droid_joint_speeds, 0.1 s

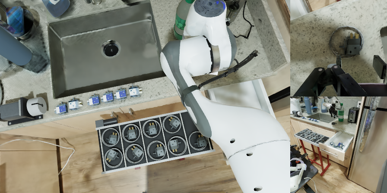R joints -4 48 13 -63 -12 112 18, 779 41 103, 6 -2 -100, 19 98 -1, 58. Camera 444 181 850, 26 5 -97, -4 -100 -6

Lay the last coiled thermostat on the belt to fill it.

[0.01, 0.17, -0.03, -0.05, -0.03, 0.22, 0.02, 0.35]
